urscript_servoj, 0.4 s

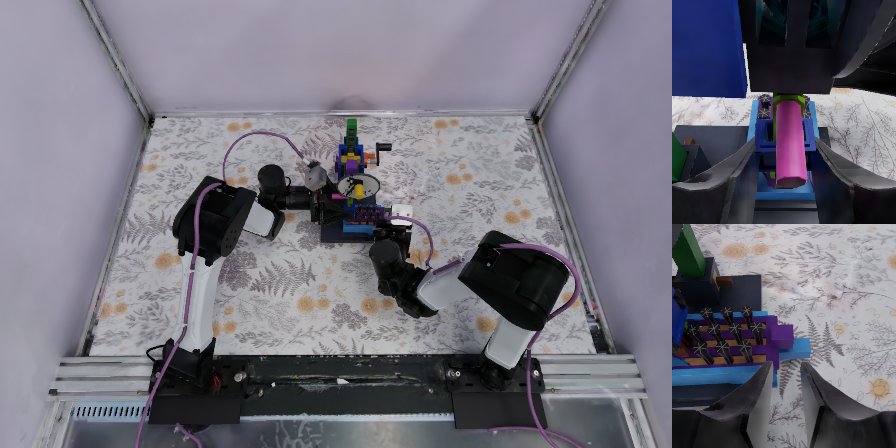R joints 53 100 28 53 56 14, 321 -107 86, 98 -8 -17, -8 -100 2, 23. L joints -22 130 60 72 69 -4, 373 -13 88, -2 -100 0, -100 2 2, 36. Camera -192 20 958, 51 0 -86, -1 -100 0
servoj([0.9258, 1.7375, 0.4821, 0.9335, 0.9854, 0.2511]) # right
rq_move(188) # right
servoj([-0.3770, 2.2660, 1.0520, 1.2489, 1.2009, -0.0665]) # left
rq_move(151) # left

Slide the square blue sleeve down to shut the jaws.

rq_move(187) # right
servoj([-0.3781, 2.3159, 1.0210, 1.2060, 1.1956, -0.0666]) # left
rq_move(183) # left
